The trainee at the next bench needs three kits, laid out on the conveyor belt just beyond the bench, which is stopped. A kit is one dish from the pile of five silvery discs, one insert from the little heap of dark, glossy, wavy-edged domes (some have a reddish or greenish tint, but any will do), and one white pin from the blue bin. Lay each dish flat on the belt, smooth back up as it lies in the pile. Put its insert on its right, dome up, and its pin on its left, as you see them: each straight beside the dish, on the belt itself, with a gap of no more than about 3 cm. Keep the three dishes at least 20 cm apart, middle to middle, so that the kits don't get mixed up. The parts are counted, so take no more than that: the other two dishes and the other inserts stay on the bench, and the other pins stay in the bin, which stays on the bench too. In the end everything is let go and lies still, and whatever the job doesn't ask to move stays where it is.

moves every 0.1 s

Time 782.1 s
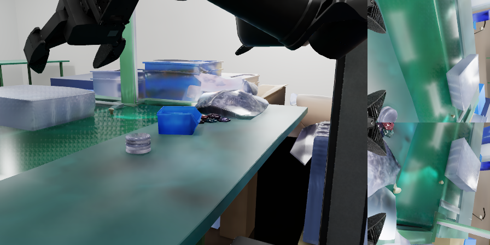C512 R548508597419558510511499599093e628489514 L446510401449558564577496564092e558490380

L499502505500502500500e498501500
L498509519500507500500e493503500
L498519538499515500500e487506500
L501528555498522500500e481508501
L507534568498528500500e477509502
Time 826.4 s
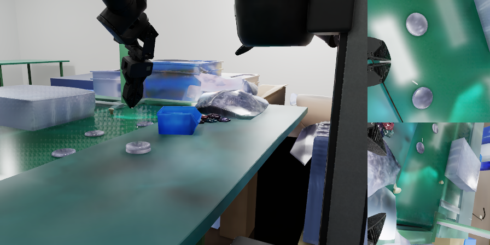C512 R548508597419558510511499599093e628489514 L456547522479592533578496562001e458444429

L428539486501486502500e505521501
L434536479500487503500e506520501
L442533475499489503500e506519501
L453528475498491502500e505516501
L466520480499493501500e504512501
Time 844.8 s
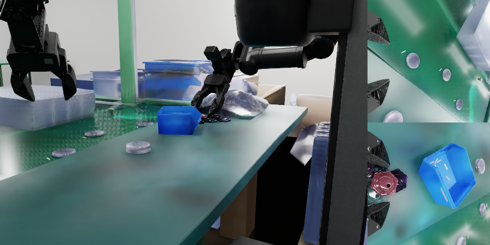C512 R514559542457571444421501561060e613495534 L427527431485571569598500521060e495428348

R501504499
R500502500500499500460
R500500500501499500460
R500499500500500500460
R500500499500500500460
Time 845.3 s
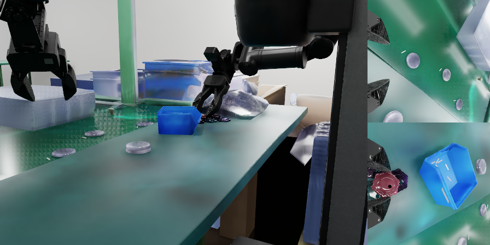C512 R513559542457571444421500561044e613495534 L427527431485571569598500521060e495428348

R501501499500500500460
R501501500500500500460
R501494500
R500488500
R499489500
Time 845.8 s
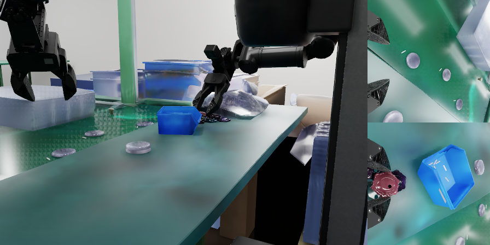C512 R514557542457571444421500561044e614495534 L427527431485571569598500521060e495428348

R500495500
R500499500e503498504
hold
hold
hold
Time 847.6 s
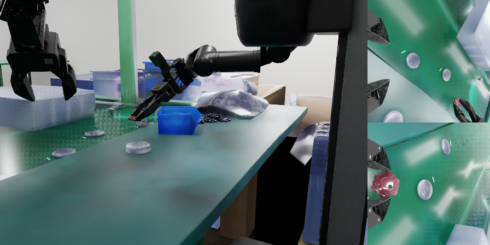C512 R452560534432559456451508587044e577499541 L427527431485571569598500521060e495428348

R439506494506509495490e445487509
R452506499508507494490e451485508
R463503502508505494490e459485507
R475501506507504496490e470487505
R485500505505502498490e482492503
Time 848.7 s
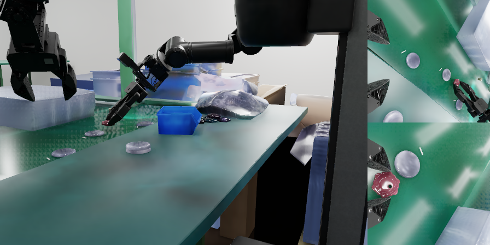C512 R432564535435571473462500592044e555492545 L427527431485571569598500521060e495428348

R498498499
hold
hold
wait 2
R500506500
R500511500
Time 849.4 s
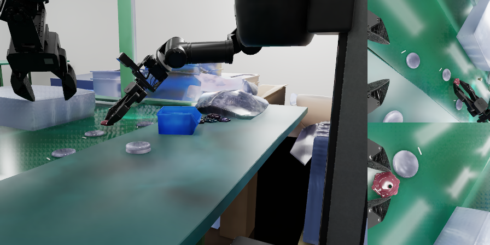C512 R431564535434570473462500592044e555492544 L427527431485571569598500521060e495428348

R502513501
R501509501500500499514
R500505501500500500511e498496507
R499502500501500500509e499496507
R502502503
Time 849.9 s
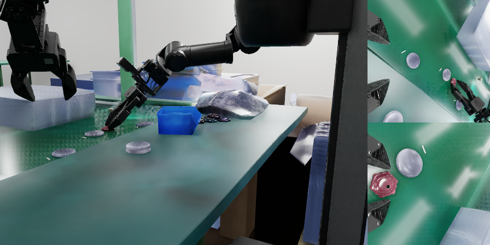C512 R432568535435571473462500593053e554491545 L427527431485571569598500521060e495428348

R501495500500500500507
R501488501500500500506
R501486501500500500505
R501486501
R501486501
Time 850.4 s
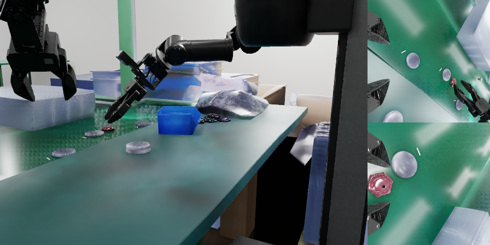C512 R431562535434571473462500592059e555491547 L427527431485571569598500521060e495428348

R501486501e502496511
R501487501e502495511
R501493502
hold
hold
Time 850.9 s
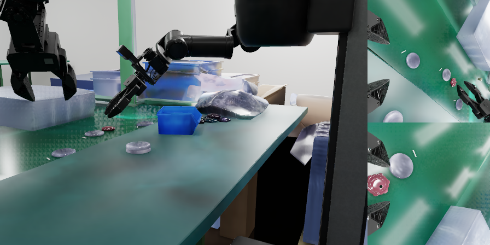C512 R432558535434570473462500592059e557490550 L427527431485571569598500521060e495428348

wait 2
R504502501e503501500
R512504501498499501500e513505501
R525507502495497502500e526509502
R539509506495496502500e540512502
R551509509495495502500e550512502
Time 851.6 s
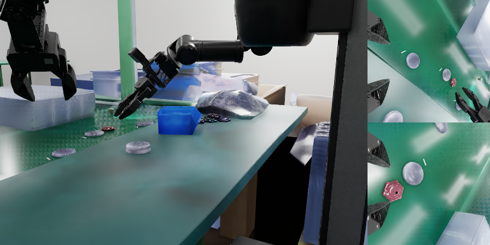C512 R443559535434566465456504590059e568493551 L427527431485571569598500521060e495428348

R562507508496494503500e559509501
R572505510498492502500e565504501
R579502507500489501500e567498501
R581498507502487501500e565491501
R582496503504486499500e562486501
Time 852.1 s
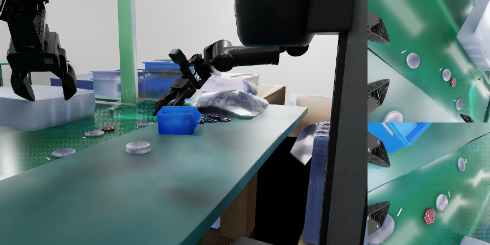C512 R480559538440564451439503579059e598493552 L427527431485571569598500521060e495428348

R578494499505485498500e555482502
R570492495505484498500e547480502
R560493496505486497500e537481502
R546494496504489497500e527484502
R527496497503493498500e516490501
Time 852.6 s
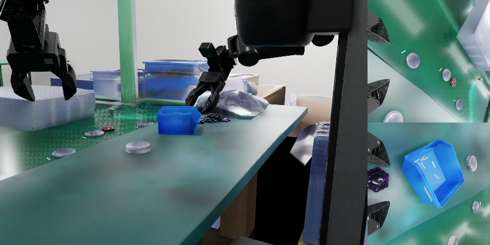C512 R509555536456570444422501562059e618484553 L427527431485571569598500521060e495428348

R511499499501497499500e506496501
R503499500
hold
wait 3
R500505501
R500509501
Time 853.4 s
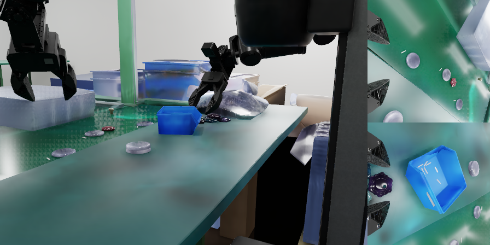C512 R511556536457571443421501561059e619484553 L427527431485571569598500521060e495428348

R500510500
R499508500
R499507500
R499507500
R499506500
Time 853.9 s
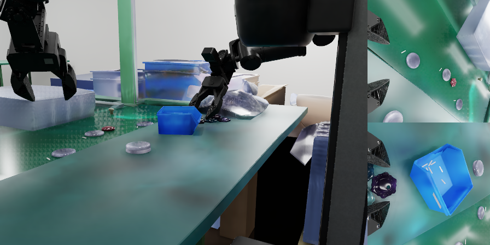C512 R511560536457571443421501561059e618485553 L427527431485571569598500521060e495428348

R499506500
R498505500
R498504500
R498504500
R499503500
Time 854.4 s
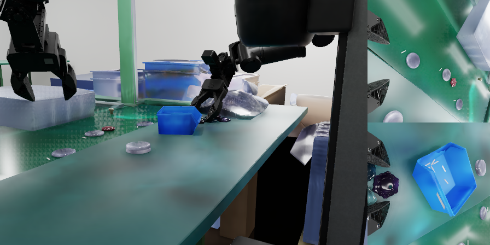C512 R511562536457571443421501561059e617485552 L427527431485571569598500521060e495428348

R499502500500500500460
R498500500500500501460
R498500499500500501460
R499500500500500500460
R500500500500500500460
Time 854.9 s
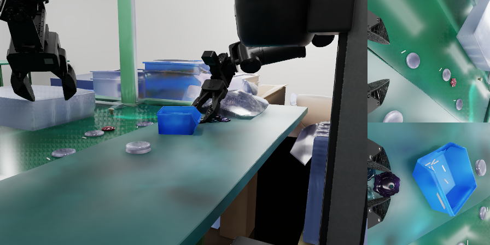C512 R511562536457570443421501561044e617485552 L427527431485571569598500521060e495428348

R499500500501500500460
R499494500
R500488499
R501490500
R501496501
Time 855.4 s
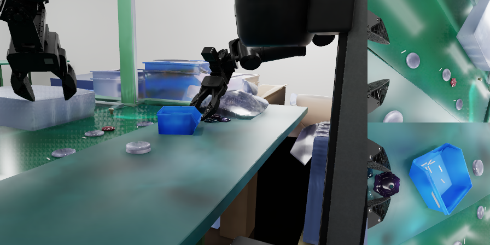C512 R511559536457571444421500561044e618484553 L427527431485571569598500521060e495428348

hold
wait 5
R496493500499501500490e500500501
R486474501498503501490e499498504
R477452500497504503490e499496507
R474436496497504504490e498495510
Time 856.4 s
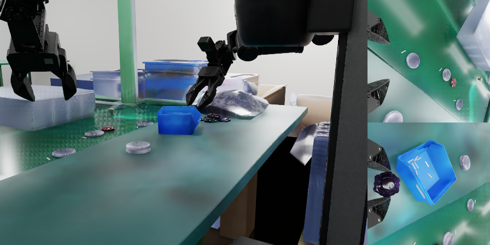C512 R506547536454568443424503565044e618483554 L427527431485571569598500521060e495428348

R480434490497503503490e498494510
R487443486498501503490e498495509
R493463490e498497506
R497484496e498499503
R498496500
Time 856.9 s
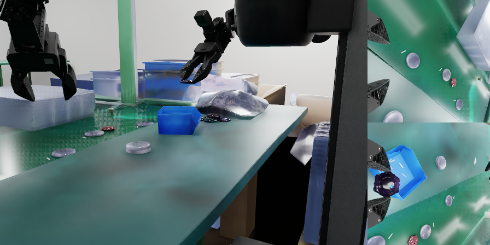C512 R502528531451565442425502566044e617482557 L427527431485571569598500521060e495428348

hold
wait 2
R496501500499501500490e497502500
R487505497496503501490e491507498
R474511492493506501490e483513495
R462516486490508502490e474519492
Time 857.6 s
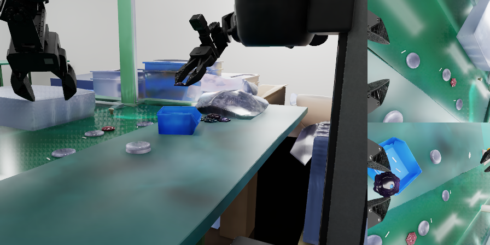C512 R494531530446561441430506571044e612485556 L427527431485571569598500521060e495428348

R451519478488508502490e465522491
R443523469487508501490e455523489
R436523459488508500490e447522489
R433524449489506498490e439518488
R434525440492504497490e433513487
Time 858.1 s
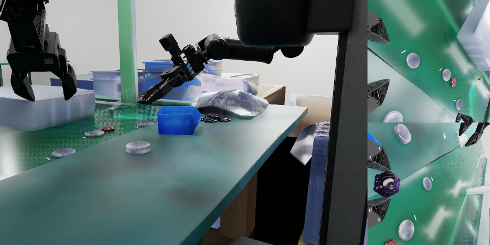C512 R464543511437549439442522578044e588495550 L427527431485571569598500521060e495428348

R437526437496502496490e429506487
R443525436501500495490e428498486
R449524442506499495490e429491486
R456523451510498496490e433485486
R462523466513499497490e440480486
